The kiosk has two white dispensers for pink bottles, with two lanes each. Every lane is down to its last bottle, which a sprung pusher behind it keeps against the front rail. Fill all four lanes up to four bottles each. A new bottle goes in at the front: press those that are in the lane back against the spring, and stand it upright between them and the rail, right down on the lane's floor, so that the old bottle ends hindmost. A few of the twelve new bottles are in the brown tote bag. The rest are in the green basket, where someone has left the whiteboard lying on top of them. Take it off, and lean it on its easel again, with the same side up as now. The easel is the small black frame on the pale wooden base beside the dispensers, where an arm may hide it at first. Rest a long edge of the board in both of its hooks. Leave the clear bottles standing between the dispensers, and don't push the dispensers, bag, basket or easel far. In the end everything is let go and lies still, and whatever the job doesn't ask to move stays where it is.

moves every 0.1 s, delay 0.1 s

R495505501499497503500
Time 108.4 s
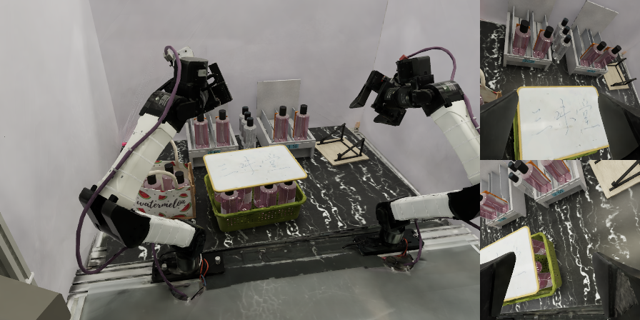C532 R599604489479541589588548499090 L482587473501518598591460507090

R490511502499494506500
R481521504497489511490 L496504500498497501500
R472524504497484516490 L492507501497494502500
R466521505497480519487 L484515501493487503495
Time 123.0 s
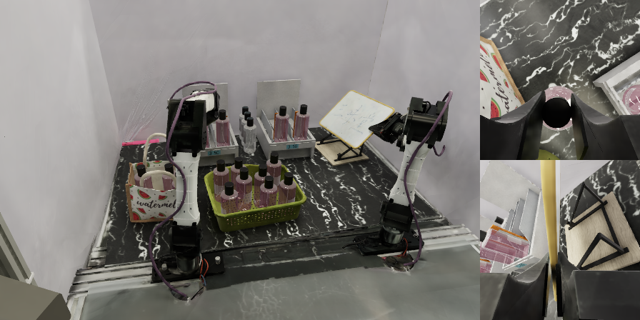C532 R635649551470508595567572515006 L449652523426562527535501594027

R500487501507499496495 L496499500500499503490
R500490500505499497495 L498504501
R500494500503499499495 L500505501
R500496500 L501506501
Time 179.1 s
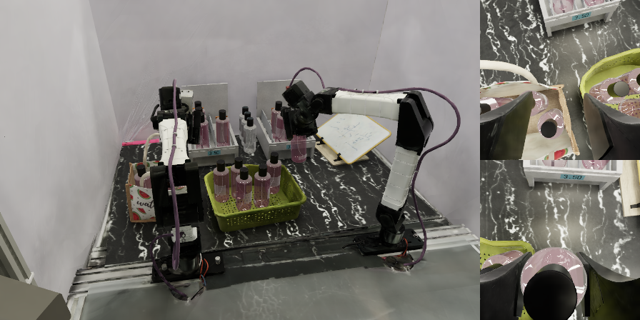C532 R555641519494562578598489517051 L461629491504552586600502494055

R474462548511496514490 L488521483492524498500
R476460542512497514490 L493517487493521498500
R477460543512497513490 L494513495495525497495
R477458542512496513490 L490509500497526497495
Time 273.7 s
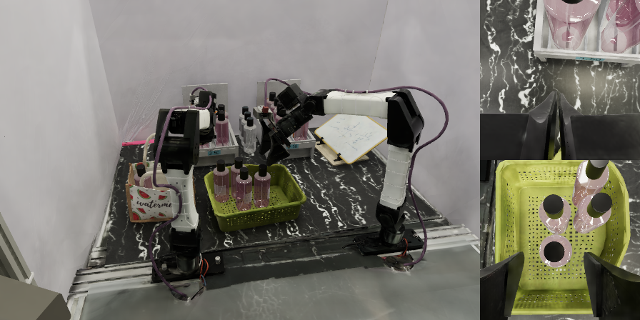C532 R522644486422559480477502597070 L468651527477559577596501528000

R499498502 L500499498
R499497502 L500499498
R499497502 L500499498
R499497502 L500499498
R499498502 L500499498
R499498502
R499498502
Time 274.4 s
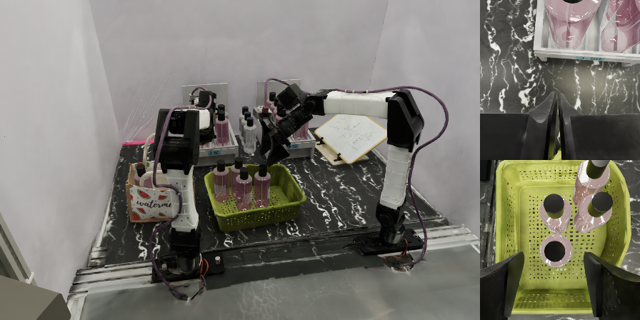C532 R522644486422559480477502597070 L468651527477559577596501528000

R499498502
R499499502
hold
hold
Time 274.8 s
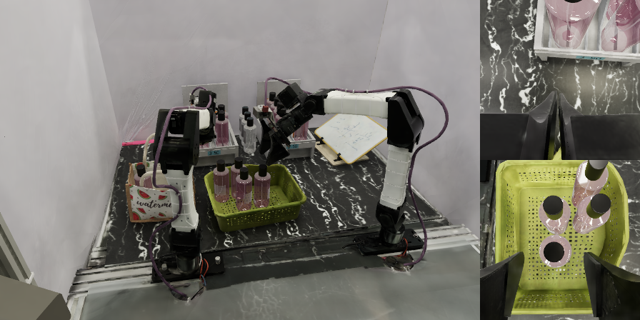C532 R522643486421559480477501597070 L468651527477560577596501528000

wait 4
R494504503502501503506
R488508505504501505506
R484523504504501505505
R484539500502501504500
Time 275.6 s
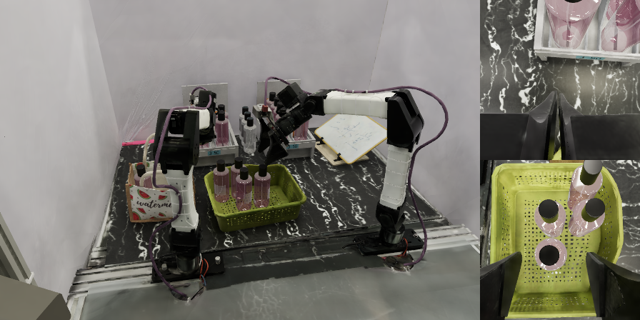C532 R520643487420557482477498597075 L468651527477560577596500528000

R488538498
R490540499
R491537500
R493533499
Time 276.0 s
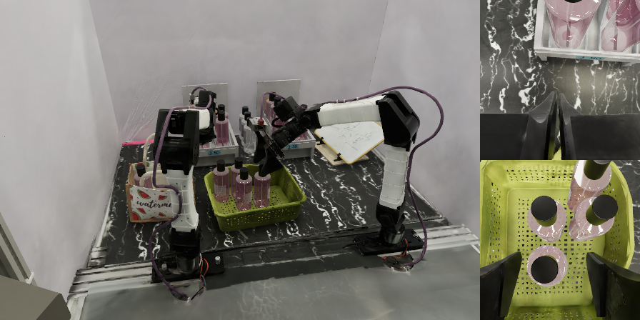C532 R517654487419556482476497597076 L468651527477560577596500528000

R495539496499501499500
R496541495498501498500
R500538493498501497500
R505535492497501496500
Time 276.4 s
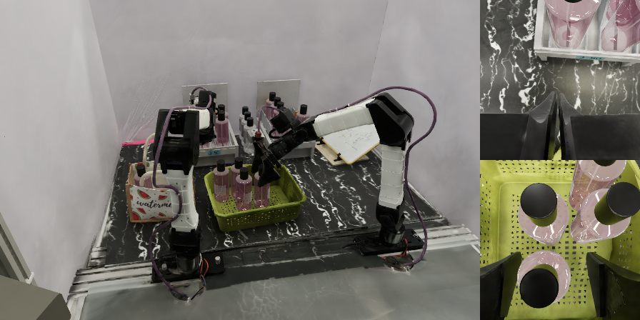C532 R516665486420557482476498597076 L468651527477560577596500528000

R505521494497501497500
R503511496
R503507496
R503507496
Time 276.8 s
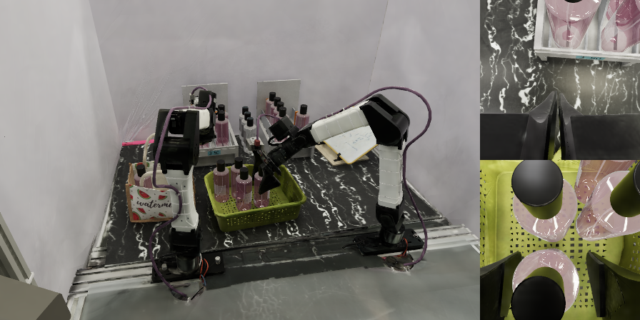C532 R517670485421558481476500597076 L468651527477560577596500528000

R503507496498501499460
R504507496498501499460
R504507496498501499460
R504506497499501499460
